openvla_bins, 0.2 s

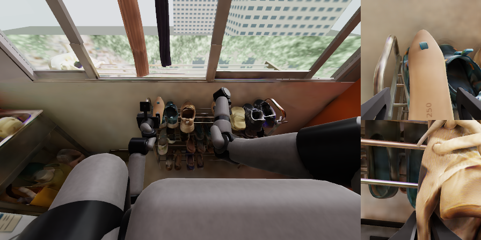R 250 -24 779, -5 41 91, 99 -8 9, 12. L -155 -35 629, 0 -54 84, 100 1 1, 61. Base. Camera 621, 1 -69 -72

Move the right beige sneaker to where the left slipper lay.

130 125 127 131 129 129 92 128 128 128 128 128 128 171 128 128 128
